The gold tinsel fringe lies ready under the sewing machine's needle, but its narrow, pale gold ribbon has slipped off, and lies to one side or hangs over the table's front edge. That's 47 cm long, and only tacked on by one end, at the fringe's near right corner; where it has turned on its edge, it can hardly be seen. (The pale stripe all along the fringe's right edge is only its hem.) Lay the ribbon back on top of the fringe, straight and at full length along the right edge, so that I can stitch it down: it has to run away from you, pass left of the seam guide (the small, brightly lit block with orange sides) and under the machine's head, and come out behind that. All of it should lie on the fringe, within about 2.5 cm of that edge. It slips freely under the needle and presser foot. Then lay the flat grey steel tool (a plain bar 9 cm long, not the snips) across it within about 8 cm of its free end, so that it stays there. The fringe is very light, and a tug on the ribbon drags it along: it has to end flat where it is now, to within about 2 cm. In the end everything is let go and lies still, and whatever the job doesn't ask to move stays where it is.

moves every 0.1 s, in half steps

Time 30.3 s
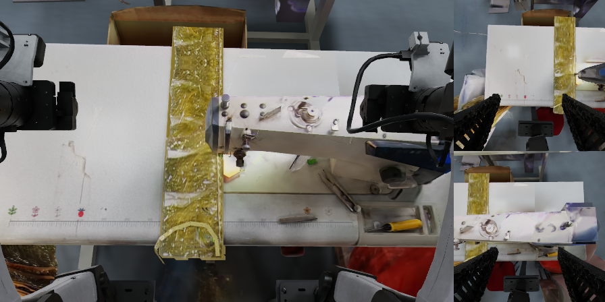C567 R576633327501588548600500498094 L438634326501589546600499501094

R477508481502496500487
R456514464506492500487
R434518447508488500493
R452500460512494501500
R458496462514496501487
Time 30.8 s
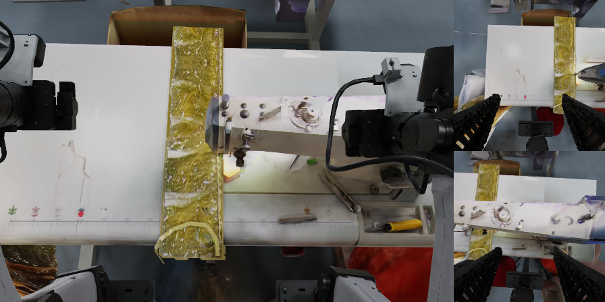C567 R567637320496588548600502506082 L438634326501589546600499501094

R456506464512498501487
R440518453512494501493
R459506466512498499500
R463502466514502501488
R461506468512502501488
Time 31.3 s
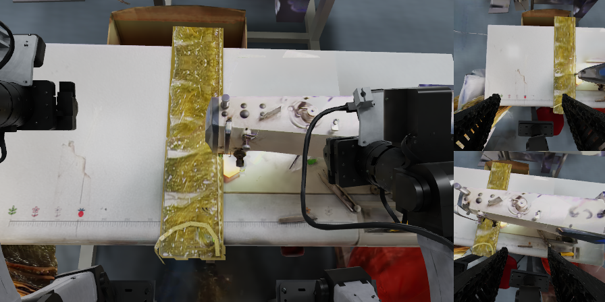C567 R555640311491585552599501514061 L438634326501589546600499501094

R444518455512498501493
R467508468512504501500
R471508473514508501489
R469512475514510503490
R448520464514502503495
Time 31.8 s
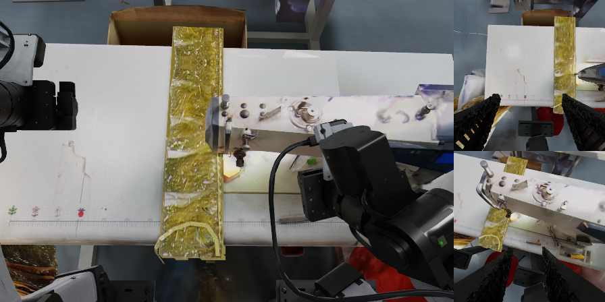C567 R543645301486583553597500525048 L438634326501589546600499501094

R473510477514510503500
R477510483514516505492
R473516483516516505492
R453524470516508505495
R473514483514512505500
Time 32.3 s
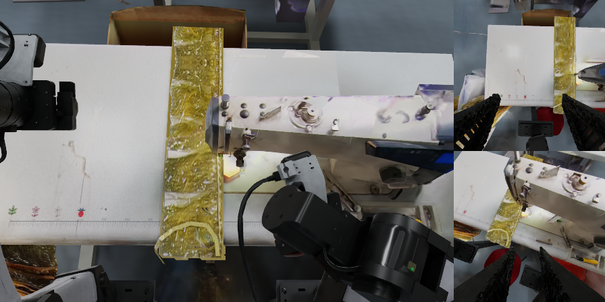C567 R532650293480581555594500533040 L438634326501589546600499501094

R474512489516516507494
R468522489516516505494
R449536478516506503500
R464524490514510503500
R462520494516510507500
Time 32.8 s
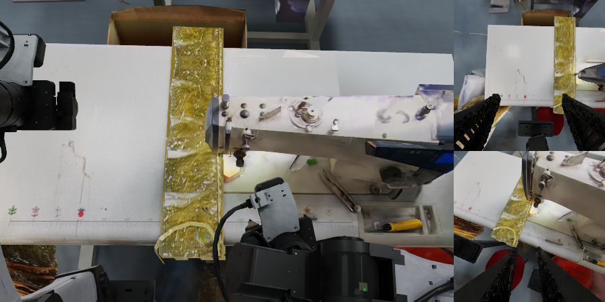C567 R523656287479578558594500534035 L438634326501589546600499501094

R454520490518506509500
R443534477518500507495
R458524488516504507500
R456522490516504509494
R451524488518502509500
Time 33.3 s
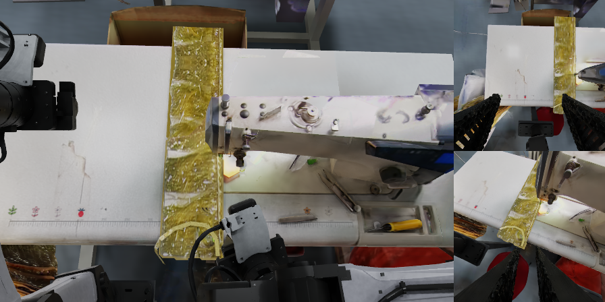C567 R513663281476575561593500537028 L438634326501589546600499501094

R441530479520498509500
R456522488516500507500
R456524490516500507500
R452526490516500511500
R443542479518496507500
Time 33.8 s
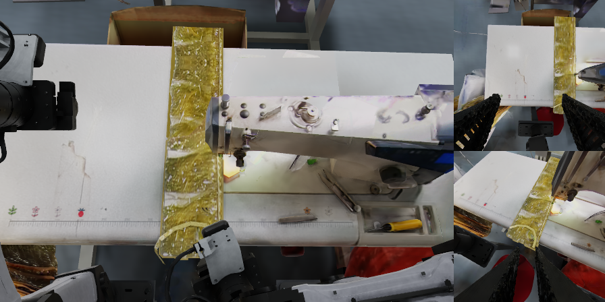C567 R503671276472572564591500541027 L438634326501589546600499501094

R458532488516498505500
R462534492516498507494
R464542494516500509494
R460560490518498507500
R470544495516500505500
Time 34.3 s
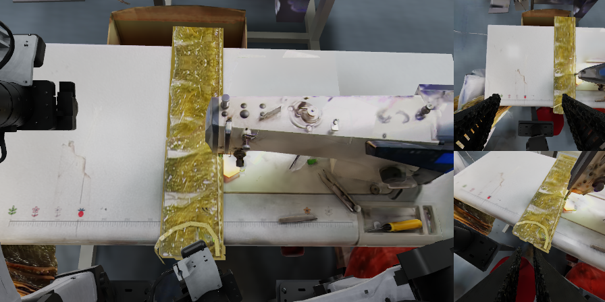C567 R495683272469569565590498544022 L438634326501589546600499501094

R476544499514502509500
R480550503514502511500
R484572501514502507500
R488552503514502505500
R488550503512502509500
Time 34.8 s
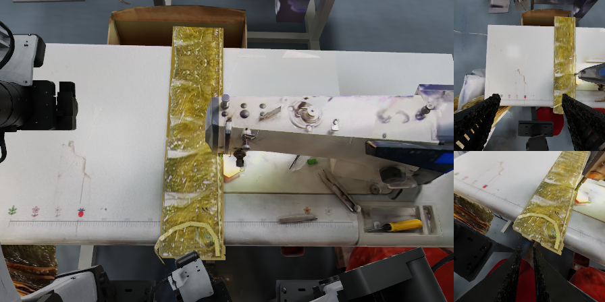C567 R492696271468567567590498544022 L438634326500589546600499501094

R488554505512504511500
R494574508514504507500
R498554508512504505500
R494550506512502509500
R490552506512502511500
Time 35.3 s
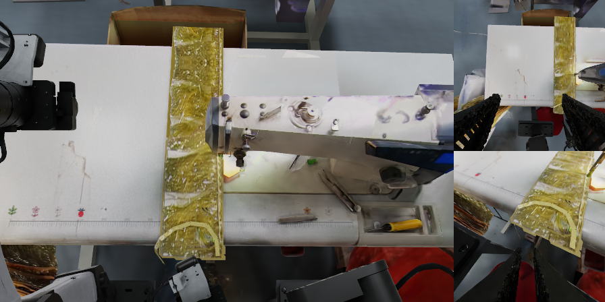C567 R491708271468566568590499543022 L438634326500589546600499501094

R494574506514502507500
R500554508512504505500
R496552508512504507500
R492554506512504511500
R496574508514502507500
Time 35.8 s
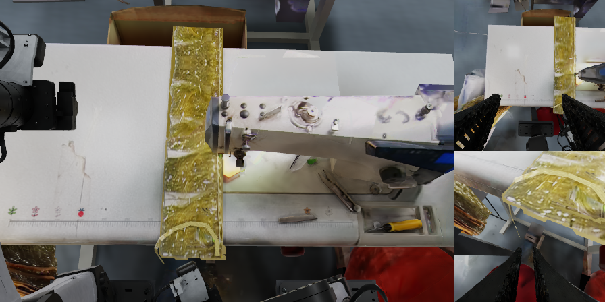C567 R490724271468564570590499543022 L438634326500589546600499501094

R498552506512502505500
R490548506512502509500
R482550505512504511500
R482572507512504509500
R488550507512502507500
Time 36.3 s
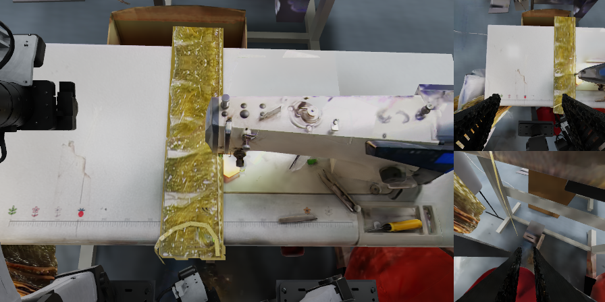C567 R489739271468563571591498542021 L438634326500589546600499501094

R480546509512504509507
R471548513512506509507
R469568517512506507500
R485550517512506503500
R485548525512506501508
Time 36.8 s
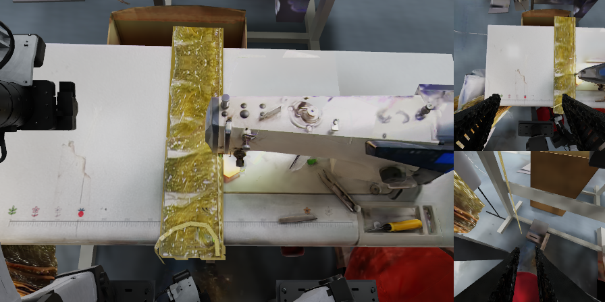C567 R484752271467562571591501541029 L438634326500589546600499501094

R475550527512508501508
R471562529512508501500
R485548527512506497500
R495538526514504493509
R495532524514502493509
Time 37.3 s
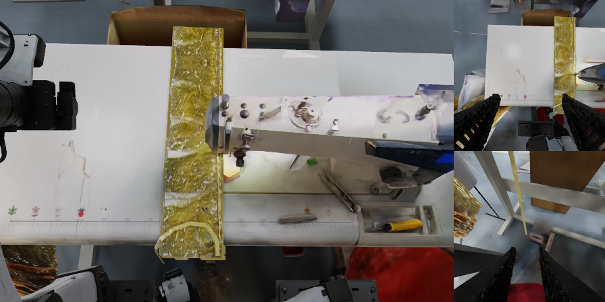C567 R477762272468561572593505537041 L438634326500589546600499501094

R493534524514502493505
R501530524514504491500
R505526524512504491500
R507520522512504491500
R513518523512502491500
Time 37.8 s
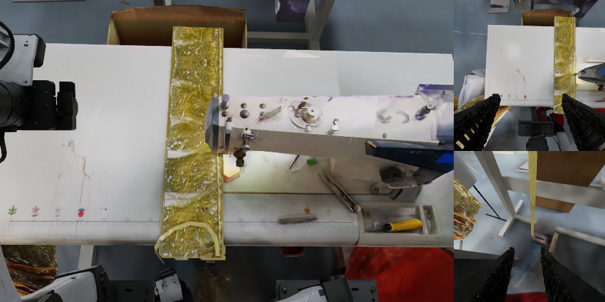C567 R473767273468561573593507536044 L438634326500589546600499501094

R515520521515502489500
R515520521515502489500
R513520521513502489500
R517512521513502489500
R521508521513502489500
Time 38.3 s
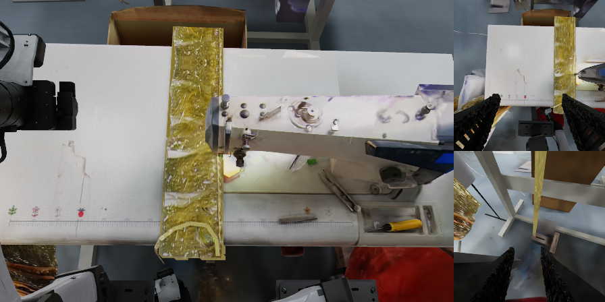C567 R472770274468561573593506535044 L438634326500589546600499501094

R523506519513502489500
R521506517513502489500
R521506517513502489500
R523506517513502489500
R525504517513502489500
R521502513511500488500
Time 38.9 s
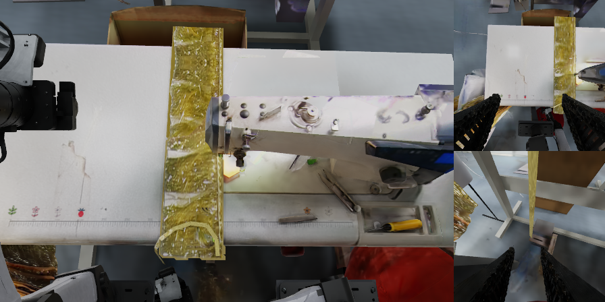C567 R473771275470559575594504535044 L438634326500589546600499501094

R512498509506500492500
R506498504
hold
hold
hold
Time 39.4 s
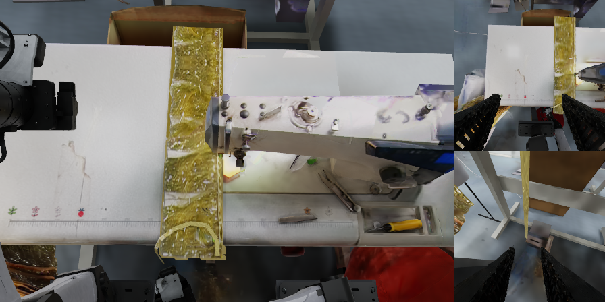C567 R475771277472558577594499535044 L438634326500589546600499501094

hold
R491502516498500502495
R484504535498500502495
R476506551498500504495
R468508553496498506495
R469508527496496508495
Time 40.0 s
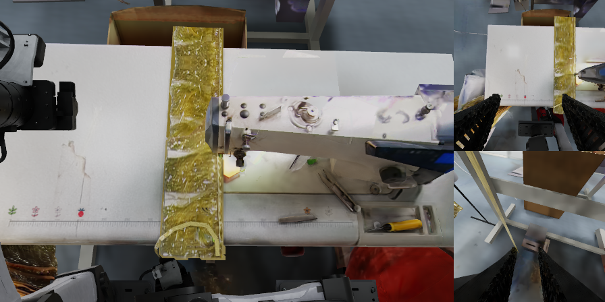C567 R475771285476557579595495532036 L438634326500589546600499501094

R468506503494492508495
R470504489494492510495
R475506483492492510495
R477506485492494510495
R479506485492494510495
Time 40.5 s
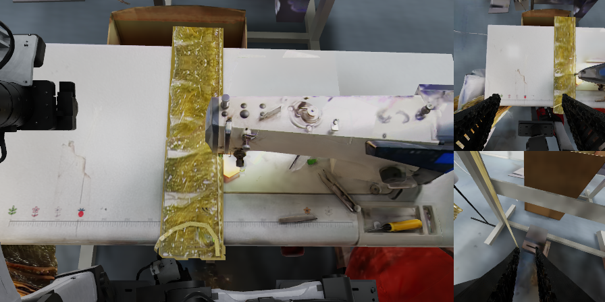C567 R473771288475557579594496533027 L438634326500589546600499501094

R483506485492496508495
R489506487494496506495
R492504492496498504495
R496502496498500502495
R500500500500500500495
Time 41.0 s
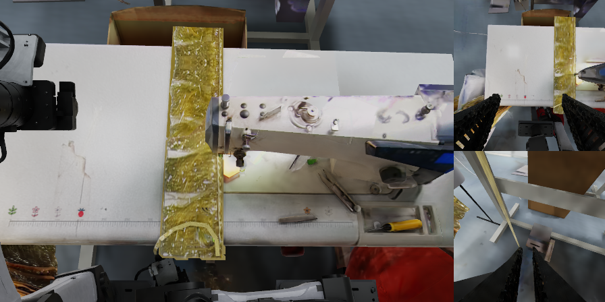C567 R471772286472558576594500535018 L438634326500589546600499501094

R500500500500500500495
R502500500500500500495
R502500500500500500495
R504500500500500500495
R502500500500500500495
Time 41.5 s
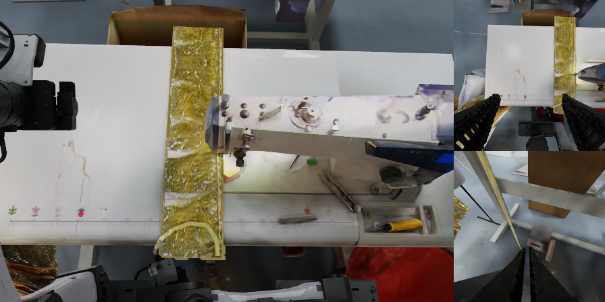C567 R471772286472558576594500535010 L438634326500589546600499501094

R504500500500500500495
R504500500500500498495
R504500500
R504500500
R504500500
R504500500
R504500500
hold
R508482490
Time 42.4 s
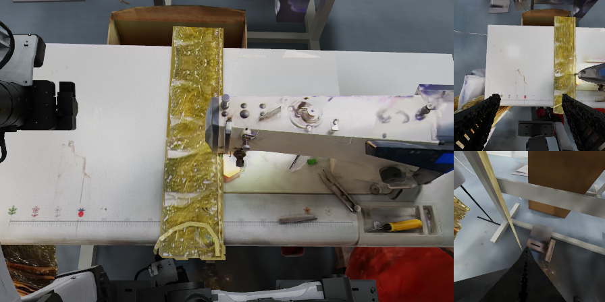C567 R471772286472558576594500535000 L438634326500589546600499501094

R513466481
R511448472
R495428470500504508500
R477432479501506514500
R474448491501506512500
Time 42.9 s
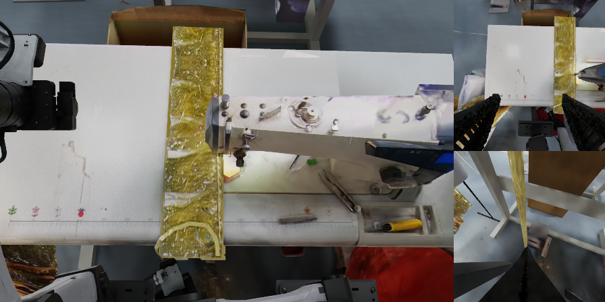C567 R476768281472560575593497537000 L438634326500589546600499501094

R484466503504506508500
R492472508504506504500
R490472508504506506500
R488472507504506506500
R486472507504506506500
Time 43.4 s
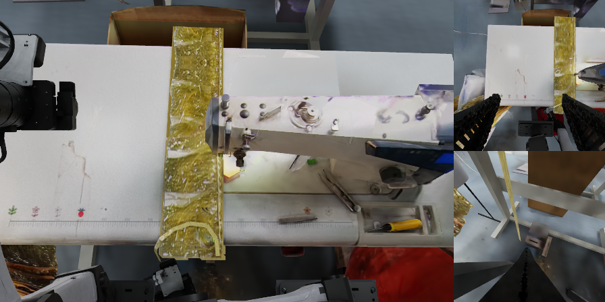C567 R475766280472560575593498536000 L438634326500589546600499501094

R488476507504504506500
R492486506
R498494504
hold
hold
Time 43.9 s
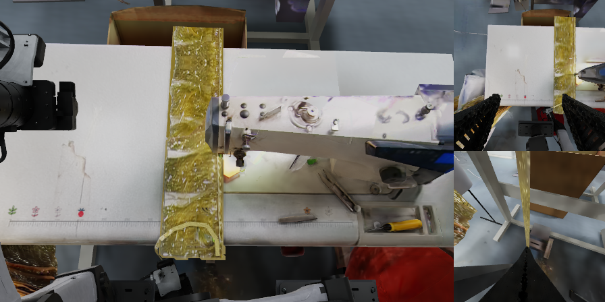C567 R473763280471558576594500535000 L438634326500589546600499501094

hold
hold
hold
hold
hold
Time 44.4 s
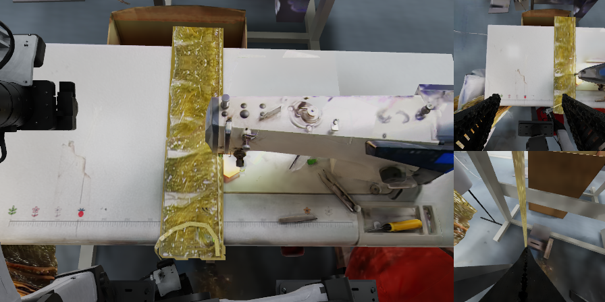C567 R473763280471558576594500535000 L438634326500589546600499501094

hold
hold
hold
hold
hold
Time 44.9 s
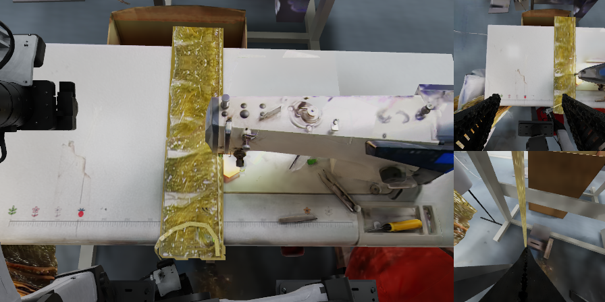C567 R473763280471558576594500535000 L438634326500589546600499501094

hold
hold
hold
hold
hold
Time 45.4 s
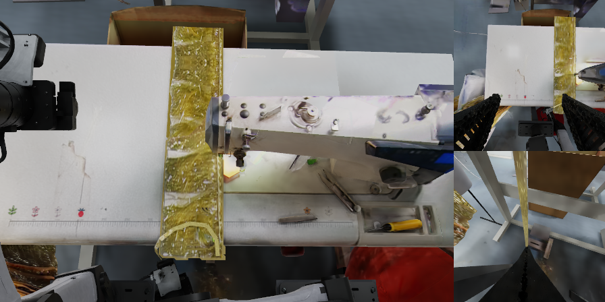C567 R474763281471558576594500535000 L438634326500589546600499501094

hold
hold
hold
hold
hold
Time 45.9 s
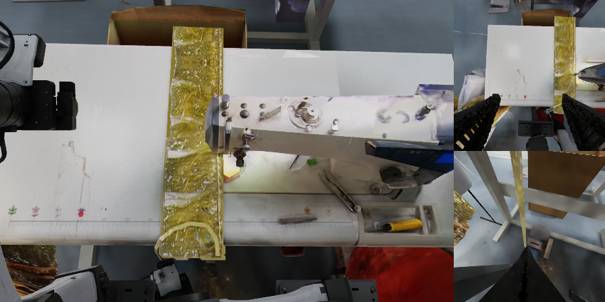C567 R474763281471558576594500535000 L438634326500589546600499501094

hold
hold
hold
hold
hold
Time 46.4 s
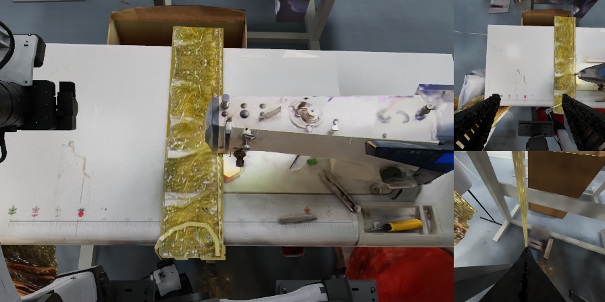C567 R474763281471558576594500535000 L438634326500589546600499501094

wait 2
R500514500514500505524
R498526500528500509524
R498532508536500510526
R502534510534500508511
R499520512530500507506
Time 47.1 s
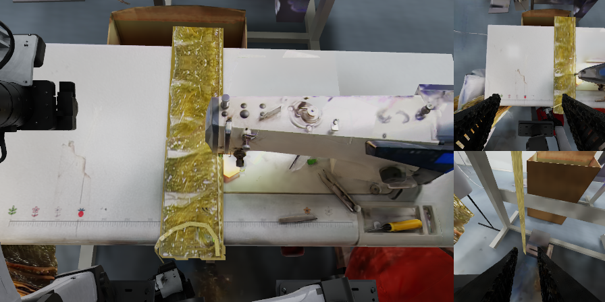C567 R474768282470547583594499534033 L438634326500589546600499501094

R491508514522498507500
R489506514518498507500
R493508516514498503500
R495512518512500503500
R499514518510500500500
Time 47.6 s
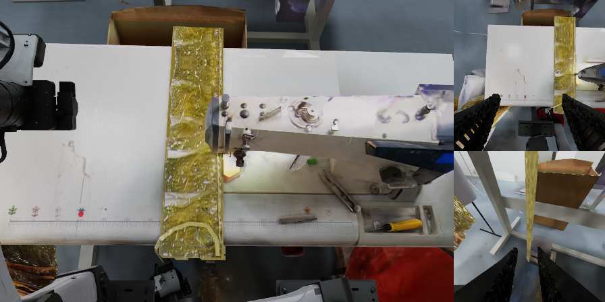C567 R471768284468539586594500535034 L438634326500589546600499501094

R501512514508500500500
R504512506506500498500
R506512502506498498500
R506512502
R508512502
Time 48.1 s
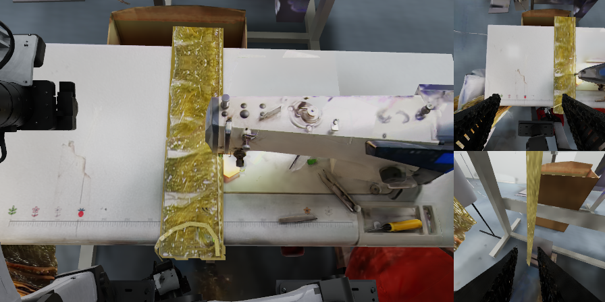C567 R471768286467538587594500535034 L438634326500589546600499501094

R508512502
R504506500
hold
hold
hold
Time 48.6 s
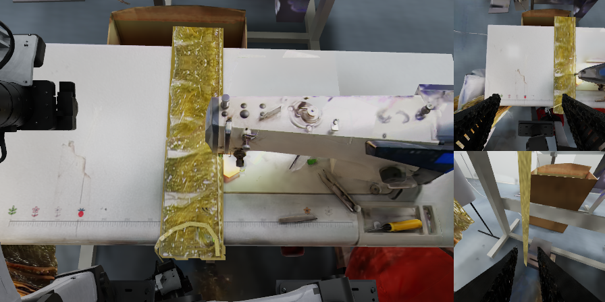C567 R471769286468536587594498535034 L438634326500589546600499501094

hold
hold
R500500500500500500495
R500500500500500500495
R500500500500500500495
R500500500500500500495
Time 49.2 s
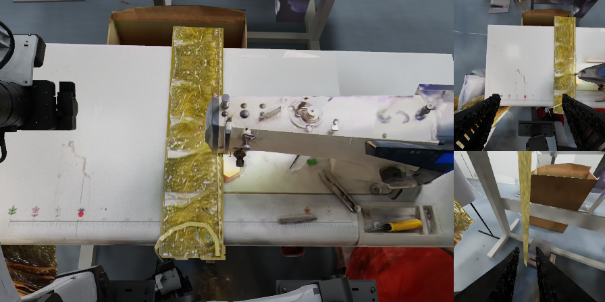C567 R471769286468536587594499535028 L438634326500589546600499501094

R500500500500500500495
R500500500500500500495
R500500500500500500495
R500500500500500500495
R500500500500500500495
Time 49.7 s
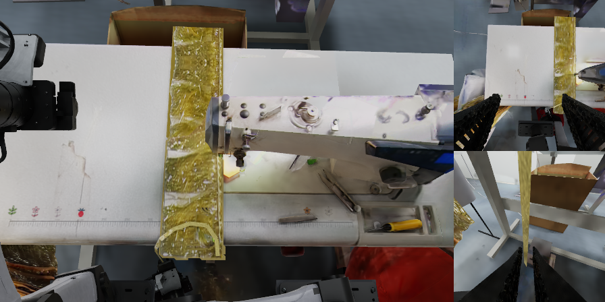C567 R471769286468536587594499535019 L438634326500589546600499501094

R500500500500500500495
R500500500500500500495
R500500500500500500495
R500500500500500500495
R500500500500500500495
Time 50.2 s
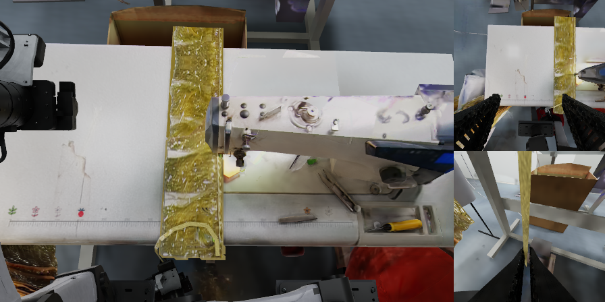C567 R471769286468536587594499535009 L438634326500589546600499501094

R500500500500500500495
R500500500500500500495
hold
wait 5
R507486488496500500500
R511470476494500498500
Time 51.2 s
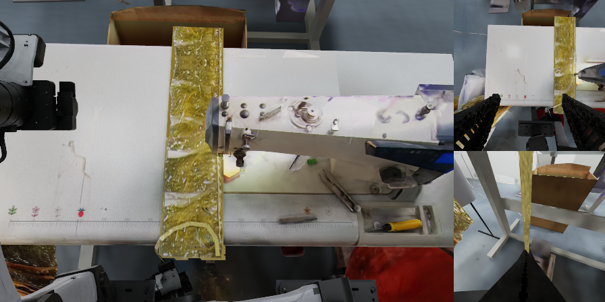C567 R472769286468537587594499535000 L438634326500589546600499501094

R517456469490498498500
R510440458488498499500
R496448466488498503500
R487468477490500504500
R493484488492500502500
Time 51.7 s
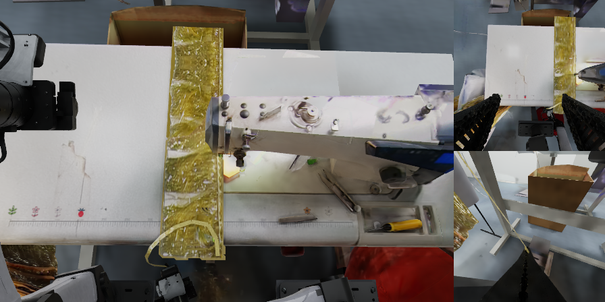C567 R474763282467538586593499536000 L438634326500589546600499501094

R500492490492500498500
R496492490492500500500
R496492490492500500500
R492490490494498500500
R490490492
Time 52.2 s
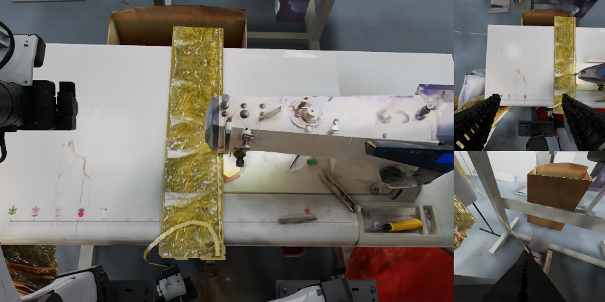C567 R475762281468540586594499535000 L438634326500589546600499501094

R494496494
hold
hold
hold
hold
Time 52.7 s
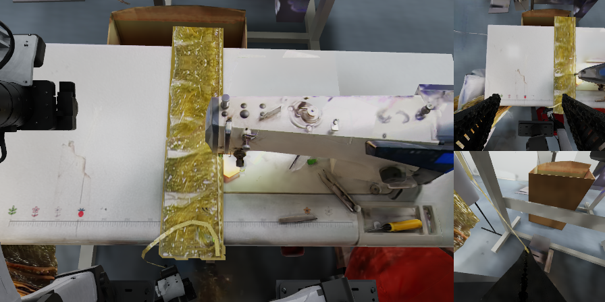C567 R474762281467541585593500536000 L438634326500589546600499501094

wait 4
R517482485496496498500 L492510500498490498495
R534462467490492496500 L484518497496480496495
R538448458488490495500 L478526497494474494500
R532438457482492497500 L474526499494468494495
R532438465478494497500 L468524501496464494495
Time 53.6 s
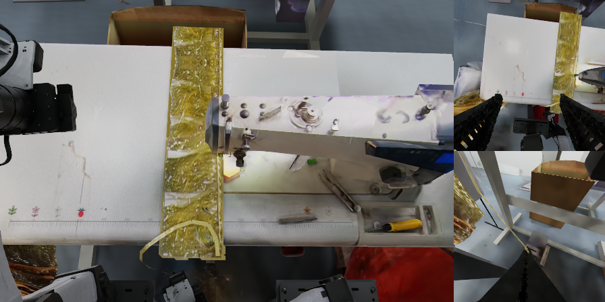C567 R481753274464547580591498542000 L436638325500591542599495511087

R537440472478494495500 L466522500498464494500
R535436480478496491500 L466524500496462494494
R533434483478496489500 L464526502496462494494
R525434487478496489500 L466524502496464496500
R518428491480496489500 L464528502496464496495
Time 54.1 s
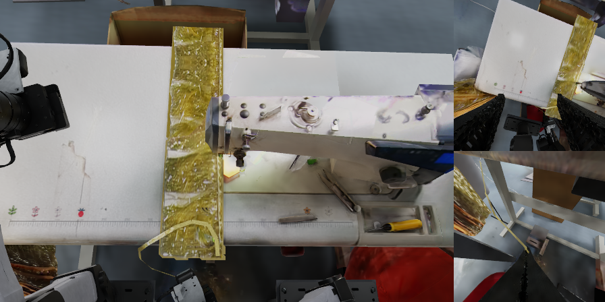C567 R486737271462558572589502546000 L432643324496592538595491531079

R516430495485496485500 L464530502494462494495
R516432499487496483500 L466530502494464494500
R516430503489494481500 L464532502494462494495
R522430509491496480500 L466532502494462494495
R524434511491496478500 L466532502494464496500
